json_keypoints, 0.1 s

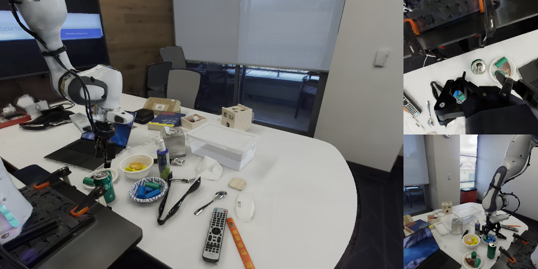R 319 32 170, -26 8 -96, 31 95 0, 88. Camera -72 -651 614, 76 48 -43, 53 -85 -2
{"arm": {"points": [349.6, 22.5, 285.3, 302.5, -19.2, 169.9, 335.4, 83.2, 169.6]}}

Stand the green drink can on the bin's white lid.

{"arm": {"points": [354.2, 26.2, 282.3, 306.4, -14.4, 166.8, 342.8, 86.9, 166.2]}}
